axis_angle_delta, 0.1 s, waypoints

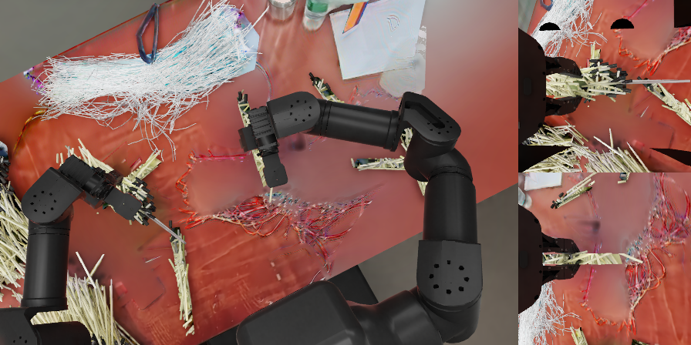R 464 -135 86, 18 -3 -98, 19 98 0, 24. L 520 261 100, 16 7 -98, -43 90 0, 48. Camera 201 -15 1264, 15 -8 -99, -46 -89 0

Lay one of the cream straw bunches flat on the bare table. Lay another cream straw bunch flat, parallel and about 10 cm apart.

right position: -2.9 0.5 -1.0; rotation: -0.05 0.13 0.99 4.7; gripper: 0.0
left position: 0.0 0.0 0.0; rotation: 0.48 -0.20 -0.85 0.3; gripper: 0.4
